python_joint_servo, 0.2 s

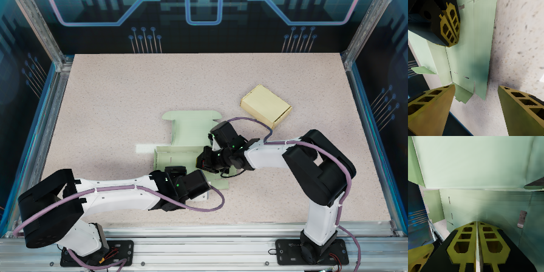R joints 41 107 51 0 -22 51, 271 14 14, 14 63 -76, 0 -77 -63, 0. L joints -65 86 44 -34 -29 28, 191 85 49, 53 1 -85, -85 0 -53, 70. Camera -163 7 951, 50 -1 -86, -1 -100 0
right.servo_j([0.712, 1.860, 0.894, -0.005, -0.379, 0.889])
right.gripper.move(0.000)
left.servo_j([-1.137, 1.508, 0.776, -0.587, -0.502, 0.496])
left.gripper.move(0.070)

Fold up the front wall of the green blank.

right.servo_j([0.710, 1.864, 0.889, -0.026, -0.372, 0.881])
left.servo_j([-1.113, 1.516, 0.741, -0.535, -0.494, 0.523])
